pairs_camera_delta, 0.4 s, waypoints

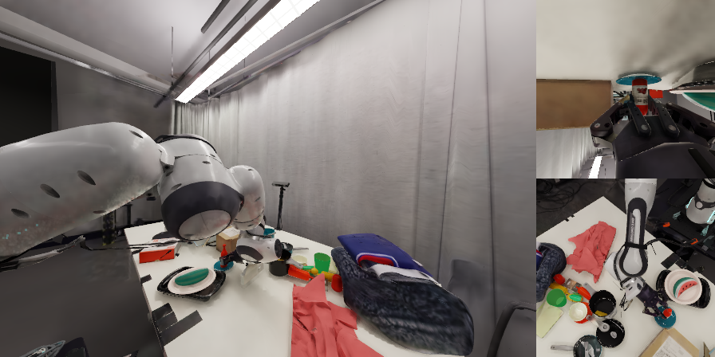R -222 402 760, -77 38 52, -56 1 -83, 32. Camera 480, 2 -100 -3

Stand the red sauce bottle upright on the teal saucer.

position x=+0 y=+1 z=+0 rotation rx=+0.7 ry=+0.1 rz=+0.2 grip=+13
